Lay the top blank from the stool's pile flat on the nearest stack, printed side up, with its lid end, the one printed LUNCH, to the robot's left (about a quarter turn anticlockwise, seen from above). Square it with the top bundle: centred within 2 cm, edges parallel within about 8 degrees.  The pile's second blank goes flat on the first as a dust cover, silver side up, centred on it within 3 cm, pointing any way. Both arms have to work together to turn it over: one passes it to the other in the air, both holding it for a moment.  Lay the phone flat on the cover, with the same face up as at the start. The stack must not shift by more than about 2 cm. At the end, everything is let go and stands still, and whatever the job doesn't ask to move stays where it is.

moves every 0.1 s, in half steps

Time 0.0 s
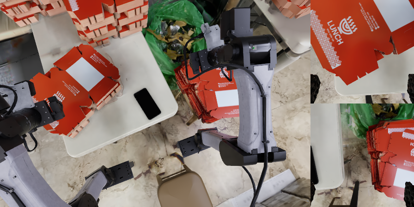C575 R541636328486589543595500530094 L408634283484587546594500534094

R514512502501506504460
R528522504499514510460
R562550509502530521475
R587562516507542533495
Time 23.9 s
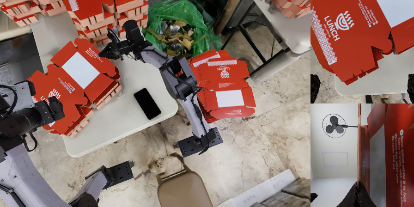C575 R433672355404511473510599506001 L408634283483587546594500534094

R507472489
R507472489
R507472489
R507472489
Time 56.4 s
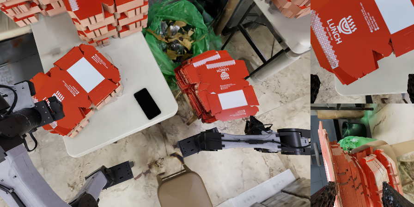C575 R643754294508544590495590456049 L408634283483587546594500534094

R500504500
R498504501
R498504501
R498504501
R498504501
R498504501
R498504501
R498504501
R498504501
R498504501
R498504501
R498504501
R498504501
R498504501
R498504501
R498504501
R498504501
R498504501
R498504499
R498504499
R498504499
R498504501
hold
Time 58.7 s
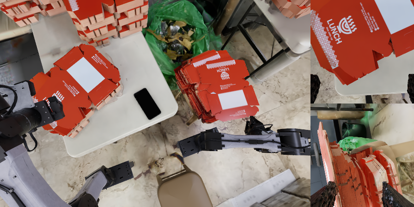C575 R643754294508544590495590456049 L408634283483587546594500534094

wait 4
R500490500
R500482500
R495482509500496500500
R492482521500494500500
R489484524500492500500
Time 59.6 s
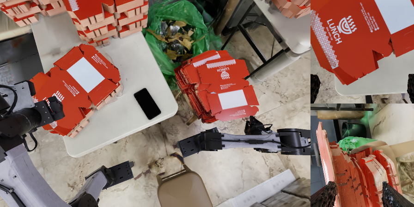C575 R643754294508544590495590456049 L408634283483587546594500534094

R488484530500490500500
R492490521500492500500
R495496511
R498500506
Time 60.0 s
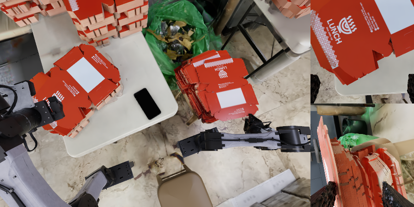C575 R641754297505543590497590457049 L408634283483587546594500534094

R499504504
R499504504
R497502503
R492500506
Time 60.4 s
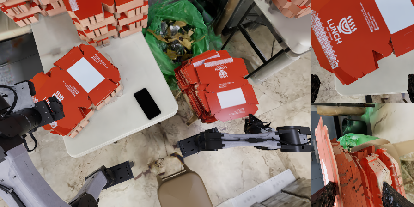C575 R642755297505543590497590457049 L408634283483587546594500534094

R489500509
R486500513498494499500
R481500516498494501500
R479500517498492501500
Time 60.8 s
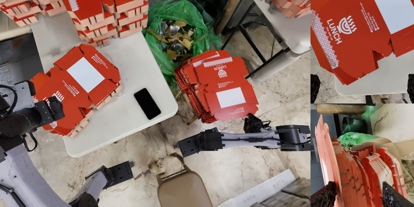C575 R641755299504543590498590457049 L408634283483587546594500534094

R477500516498492501500
R475500514498494501500
R476500512498494501500
R477502508
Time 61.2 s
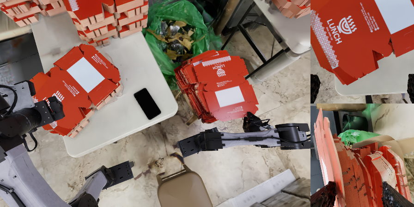C575 R640755300502543590498590457049 L408634283483587546594500534094

R482500505
R482500503
R483500502
R483500502
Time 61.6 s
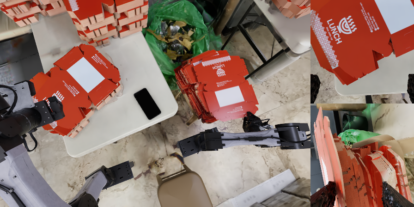C575 R640755301501543590498590457049 L408634283483587546594500534094

R485500502
R489500503
R496498501
hold
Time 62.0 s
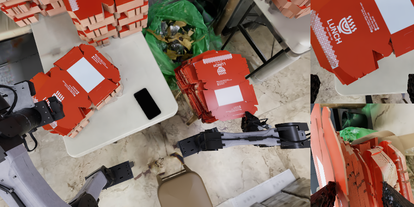C575 R637755301500543590498590457049 L408634283483587546594500534094

R502496499
R504496499
R504496499
R504496499
R504496499
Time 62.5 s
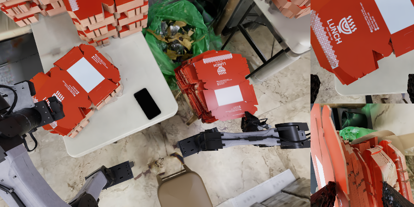C575 R637755301500543590498590457049 L408634283483587546594500534094

R504496499
R504496499
R504496499
R504496499
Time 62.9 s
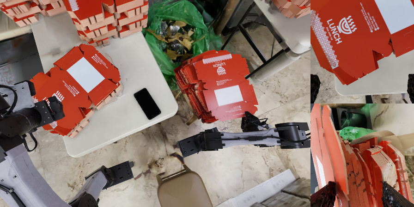C575 R637755301500544590499590456049 L408634283483587546594500534094

R504498499
hold
hold
hold
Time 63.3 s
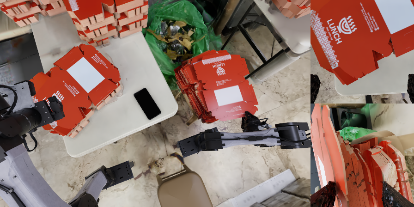C575 R637755301500544590499590456049 L408634283483587546594500534094

R502490501
R502482501
R502476501
R500474500
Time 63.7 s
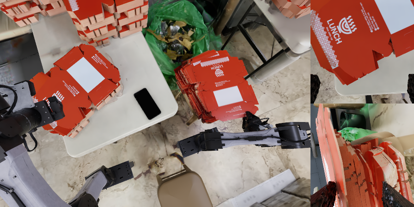C575 R638753301500546589500589454049 L408634283483587546594500534094

R498478501
R495482503506500502500
R497486503506500502500
R495488503508500502500
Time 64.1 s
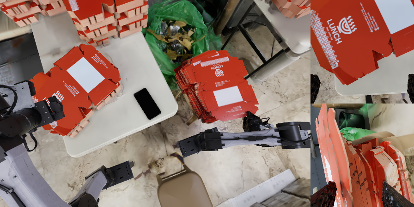C575 R638752300500547588499588453049 L408634283483587546594500534094

R497488503508500502500
R499486504508500500500
R499488504506500500500
R499488504506500500500
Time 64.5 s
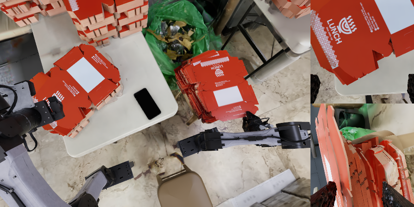C575 R637752300500547588499588453049 L408634283483587546594500534094

R501488504506500500500
R503488503506500500500
R501492502
R501494502
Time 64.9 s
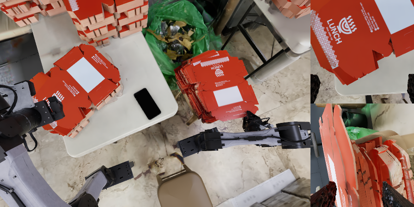C575 R637751301500544590499590456049 L408634283483587546594500534094

hold
hold
hold
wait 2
R491502504
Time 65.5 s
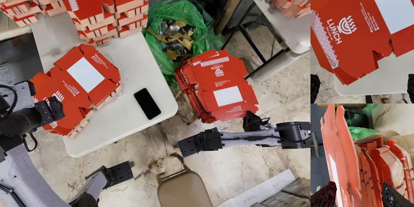C575 R637751301500544590499590456049 L408634283483587546594500534094

R481502509
R471504515
R471504521
R482508522
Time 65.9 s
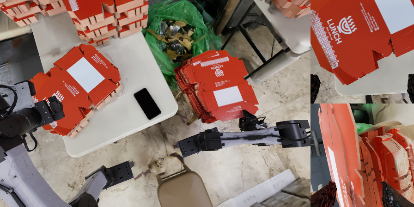C575 R631751303498544590496590456049 L408634283483587546594500534094

R493512517500500492500
R506516510500502492500
R509520505500502492500
R503524503
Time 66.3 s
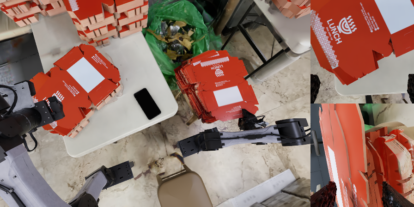C575 R631751304499544590499590456049 L408634283483587546594500534094

R497528503
R493528502
R491528502
R489530503
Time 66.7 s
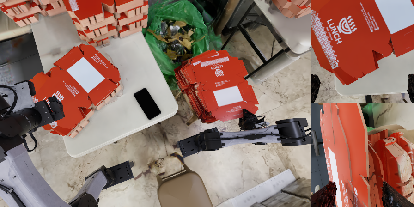C575 R632751304500543590501590457049 L408634283483587546594500534094

R489530503
R489530503
R489526501
R496516501
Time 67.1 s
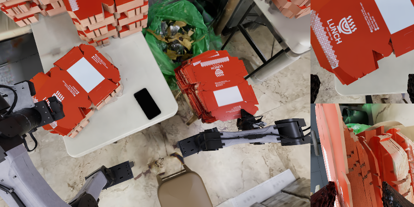C575 R630754304500544590499590456049 L408634283483587546594500534094

R504506501
R506504500
R504504499
R502504499
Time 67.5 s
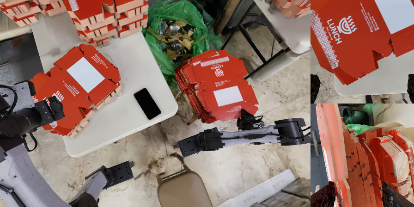C575 R631754305500543590499590457049 L408634283483587546594500534094

R501504498
R499504498
R499504498
R499504498
R499504498
R499504498
R499504498
hold
R499504498
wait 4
R518502464498512501500
R536502429498524501500
R547502403498534499500
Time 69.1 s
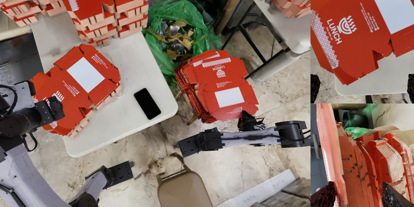C575 R633754300505543590497590457049 L408634283483587546594500534094

R549502391498538499500
R528502429500524500500
R510498470500510500500
R501496496
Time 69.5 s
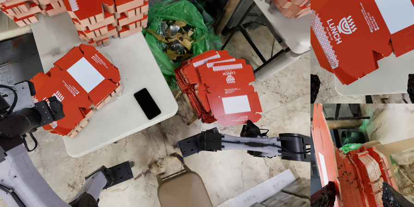C575 R638755288518545588490589456050 L408634283483587546594500534094

R499492504
R499492504
R499492504
R499492504
R499492504
R499492504
R499492504
R499492504
R499494502
R499494502
R502494501
R502494501
R502494501
R502494501
R502494501
R502494501
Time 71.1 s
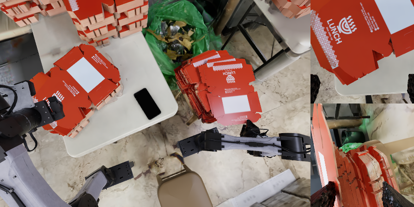C575 R638755288517545588490589457050 L408634283483587546594500534094

R504494501
R504494501
R504496499
R504496499
R504496499
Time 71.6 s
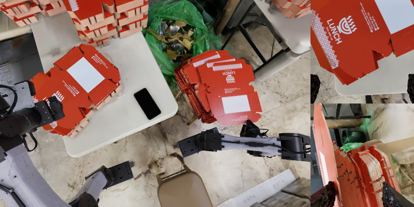C575 R637755288517544588490590457050 L408634283483587546594500534094

R504496499
R504490501502500499520
R504484501507500498520
R505472505516498496511
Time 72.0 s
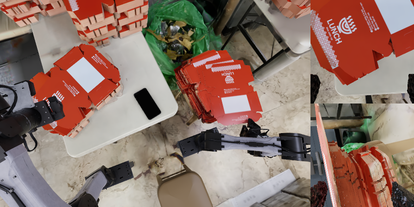C575 R638754288517544588490590457068 L408634283483587546594500534094

R506458510522496494500
R509452513532494490500
R513450514539494486500
R515454512540494484500
